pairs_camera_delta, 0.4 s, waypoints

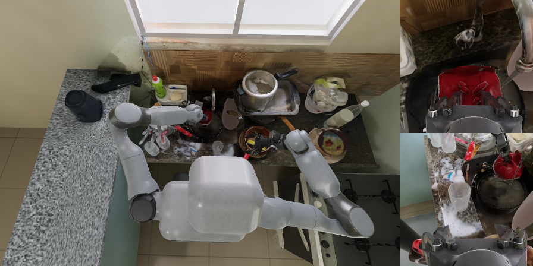R 256 66 1075, -58 12 81, 28 -90 33, 88. L 14 -120 1243, 16 -11 98, 94 31 -12, 35. Camera 1197, -1 -35 -94

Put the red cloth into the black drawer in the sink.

R: position x=+0 y=+0 z=+0 grip=+1 | L: position x=+24 y=+56 z=+62 rotation rx=-0.2 ry=-0.1 rz=+0.3 grip=-35
